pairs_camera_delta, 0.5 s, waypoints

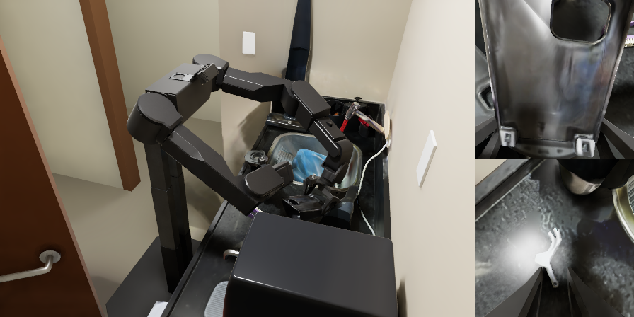R 111 127 1482, -23 43 87, 89 -26 37, 27. L 278 165 1277, -41 87 26, -56 -47 69, 92. Base. Camera 959, 0 -83 -56

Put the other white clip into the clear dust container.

R: position x=-4 y=+6 z=+3 rotation rx=-0.1 ry=+0.2 rz=+0.8 grip=-6 | L: grip=-10
